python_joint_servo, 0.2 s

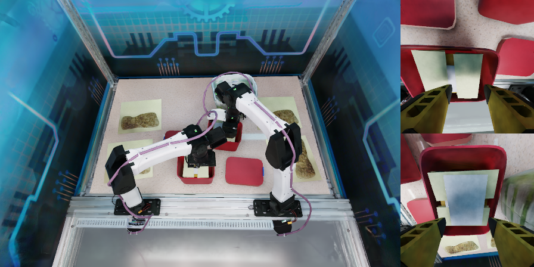R joints 32 113 105 -80 0 -49, 328 -106 146, 3 2 -100, 99 -15 3, 73. L joints -62 99 86 -74 1 -64, 153 15 143, 2 -5 -100, 4 -100 5, 56. Camera -155 -9 975, 48 4 -88, 1 -100 -4
right.servo_j([0.556, 1.979, 1.837, -1.395, 0.005, -0.862])
right.gripper.move(0.073)
left.servo_j([-1.077, 1.727, 1.504, -1.287, 0.015, -1.119])
left.gripper.move(0.056)

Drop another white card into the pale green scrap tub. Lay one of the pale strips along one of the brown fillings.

right.servo_j([0.568, 2.026, 1.842, -1.396, 0.008, -0.859])
right.gripper.move(0.074)
left.servo_j([-1.079, 1.783, 1.504, -1.279, 0.011, -1.121])
